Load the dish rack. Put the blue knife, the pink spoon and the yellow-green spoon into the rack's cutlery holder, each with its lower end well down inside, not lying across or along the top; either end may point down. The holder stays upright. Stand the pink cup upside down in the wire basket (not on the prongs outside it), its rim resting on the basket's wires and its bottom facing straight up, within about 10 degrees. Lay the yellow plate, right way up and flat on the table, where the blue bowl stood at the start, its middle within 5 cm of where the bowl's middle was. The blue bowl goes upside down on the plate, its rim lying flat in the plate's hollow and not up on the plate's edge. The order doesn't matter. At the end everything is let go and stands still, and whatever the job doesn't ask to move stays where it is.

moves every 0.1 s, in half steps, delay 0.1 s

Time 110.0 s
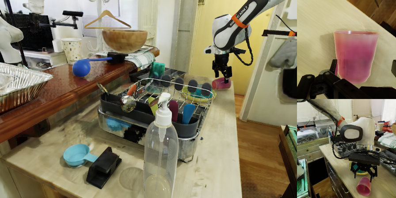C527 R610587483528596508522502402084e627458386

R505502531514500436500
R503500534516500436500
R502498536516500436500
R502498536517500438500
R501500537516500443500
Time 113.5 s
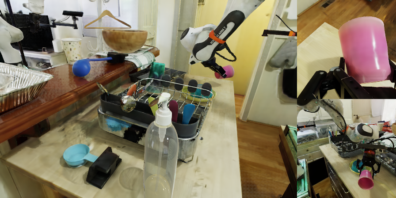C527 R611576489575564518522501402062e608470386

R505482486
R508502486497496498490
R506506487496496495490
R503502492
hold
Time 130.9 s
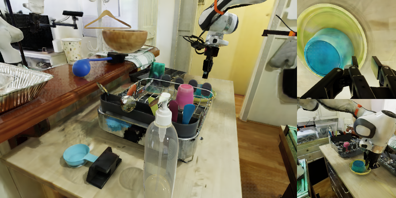C527 R584582480485596475553529580026e615468390

R497570500
R498564503506498502500
R501546506506498502500
R501538506506496502500
R501532506506496502500
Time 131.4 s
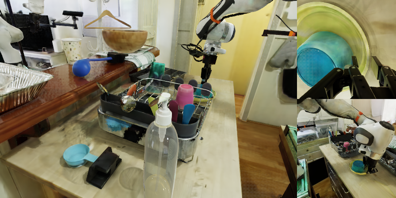C527 R583592479485596475554529579026e613471392

R501528506506496502500
R501522506506496502500
R503518507504496501500
R503514507
R503514507506498502500
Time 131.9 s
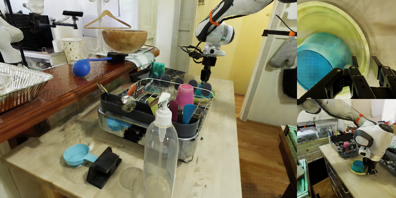C527 R582594478485596475553529579026e612472392

R503514507506498502500
R502512504
R502508501502498501474
R502504501500498500474
R500500500500500500477
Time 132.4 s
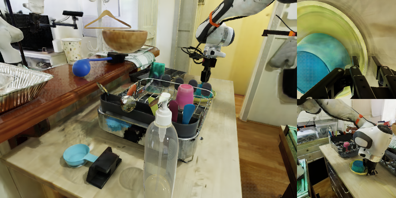C527 R583596479485596477552528580019e612472392

R500500500500500500486
R500498500500500500494
R500498500500500500494
R500498500500500500494
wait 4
R500492500
R500484500
R500478500
R500470500
R500472500
R501474498
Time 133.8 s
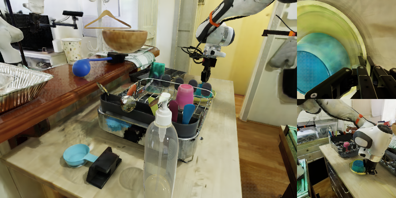C527 R583595479485596477552528581006e612472392

R502480497
R503484495
R503486495
R503486495
R503486495
R505488493
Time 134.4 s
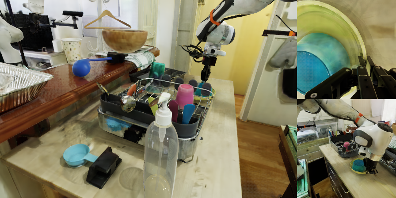C527 R582593480484596478552528581006e613471392

R505492493
R502496494
R501500496
hold
hold
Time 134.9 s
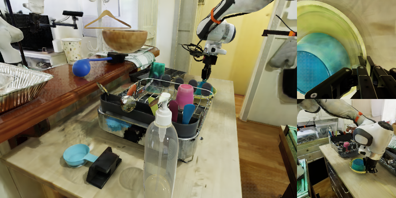C527 R583592479485596477552528581006e613471391

hold
hold
hold
R521502522
R542502545
R544504548
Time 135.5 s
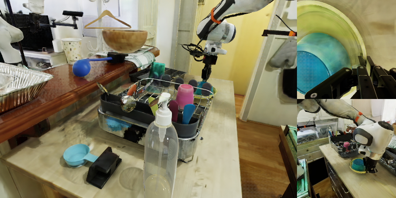C527 R584592480485596477553528580006e613471392

R552506564
R554510575
R543512567
R547514572
R549514576500494500494
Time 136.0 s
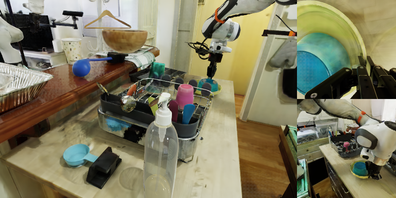C527 R594590488485596477555528579006e616473397

R540514568500494500494
R546514574502494501494
R549514579502494501494
R540514568500494503494
R540514568499494502494
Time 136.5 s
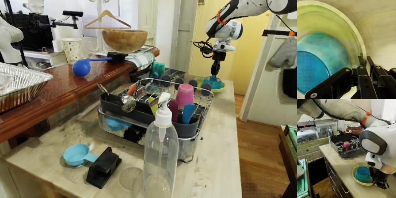C527 R604590499485596477555527579006e619479403

R534516563499492502494
R529516560500492503494
R523518553500492503494
R518522547500494503494
R513522541500494503494
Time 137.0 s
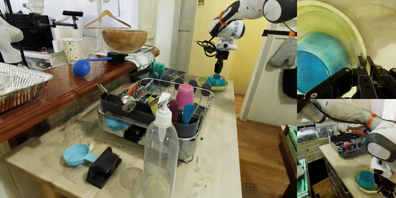C527 R611590507486596477555527579006e622485409

R509524536499494504494
R504522530499494504494
R503524527499494504494
R501524526499494504494
R500524524501494506494
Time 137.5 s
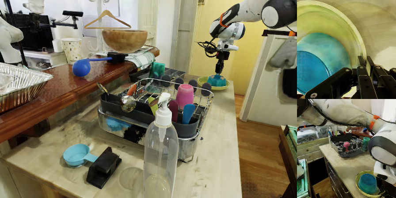C527 R614592510486596477555527579006e624488412

R498524520501494506494
R494524518501494506494
R494522515501494506518
R492518514501496506518
R494516515501496506518
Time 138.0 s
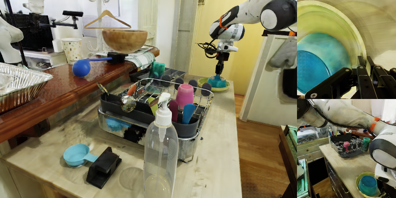C527 R615594511487596477555527579010e625490413

R494516515501496506509
R494516515501496506500
R494516513501496506500
R496512509
R495506507
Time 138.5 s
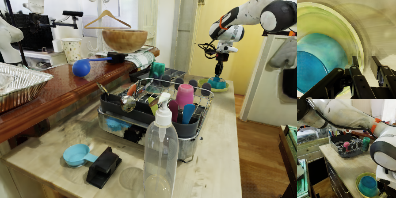C527 R615595513486596477553527580024e625492414

R495502504
R494498501
R497496498
R498496496
R501498496
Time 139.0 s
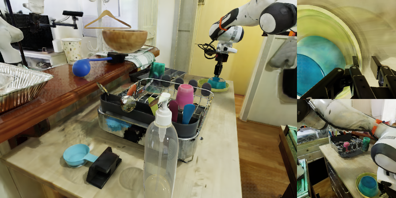C527 R614596514485596477552528581024e626493415

R501498496
R501498496
R501498496
R501498496
hold
R501498496
R501498496
R501498496
R501498496
R501498496
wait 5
R502480504
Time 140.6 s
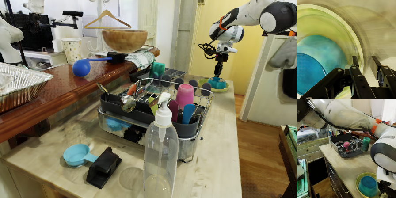C527 R614596513485596477552528581024e626492415

R504458508
R504430508
R504406508
R503390507
R504384508
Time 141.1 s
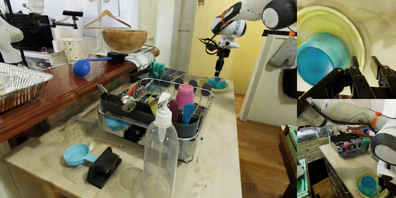C527 R614586513483596477552529581024e627489413

R505384506499500494511
R507386507499500492511
R507390507499500492540
R507394510499502492540
R509428511500502493540
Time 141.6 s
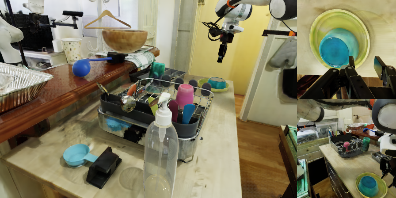C527 R613564513482596477551529581039e629482410

R512462514500502493540
R514490515500502493533
R514504512499502492524
R511506513499502492516
R511506513499502492508
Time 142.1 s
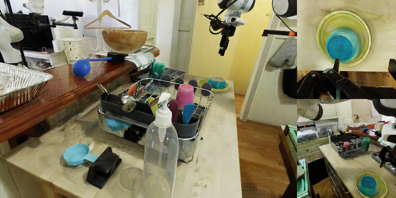C527 R614556513482596477551529581081e630480410

R507506515500500493500
R503504517
R498502513
R496498509
R497496505
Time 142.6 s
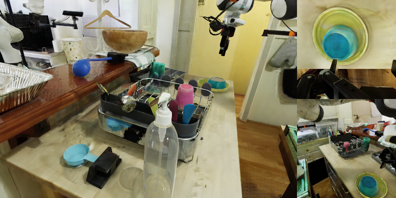C527 R615557514485596476552528580084e631482411

R499496502
hold
hold
hold
hold
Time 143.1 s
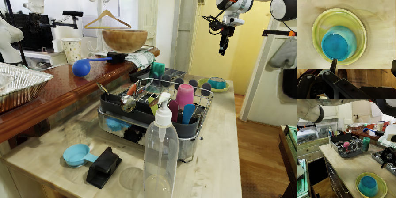C527 R615557515485596477552527581084e631483412

hold
hold
hold
hold
hold
